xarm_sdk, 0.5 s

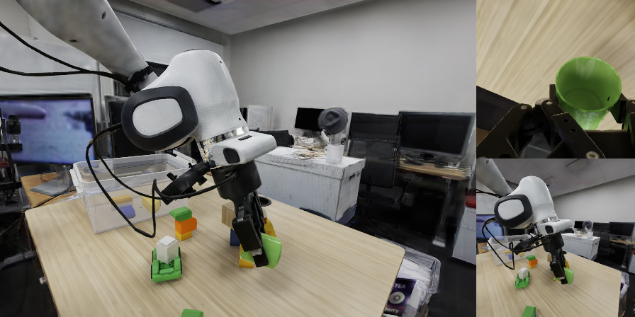R 455 -415 106, 15 -33 -93, 88 47 -3, 53. Camera 135 -585 356, 79 57 -23, 59 -80 5
arm.set_servo_cartesian([454.7, -415.1, 106.4, -178.2, 21.4, 118.5])
arm.set_gripper_position(512)

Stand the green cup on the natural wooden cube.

arm.set_servo_cartesian([489.9, -372.0, 149.9, -179.9, 0.9, 164.8])
arm.set_gripper_position(124)
